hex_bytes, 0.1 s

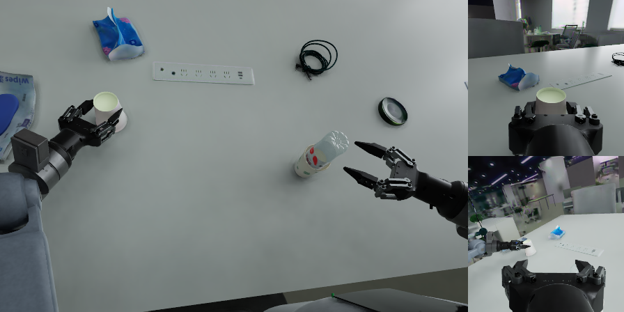R 338 462 225, -81 29 51, 58 28 77, 89. L -160 633 377, 35 33 88, 93 0 -37, 57. Camera 696, 20 90 39, 98 -22 0

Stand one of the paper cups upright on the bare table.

8427C687884481980726580C8037FD800800800790
